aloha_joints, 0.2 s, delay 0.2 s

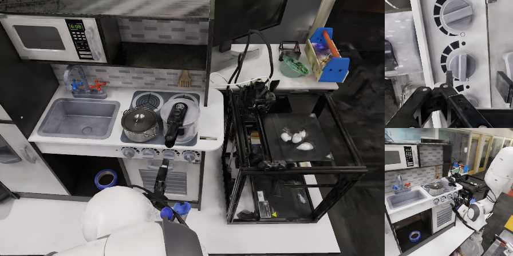R joints 15 14 -1 -153 -158 103 92, 579 56 454, 99 -13 -2, 0 14 -99, 57. Camera 94 -45 1249, 64 1 -77, 3 -100 1
[0.268, 0.237, -0.010, -2.676, -2.755, 1.798, 1.602, 0.65]

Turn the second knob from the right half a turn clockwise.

[0.295, 0.130, 0.040, -2.791, -2.604, 1.760, 1.573, 1.00]
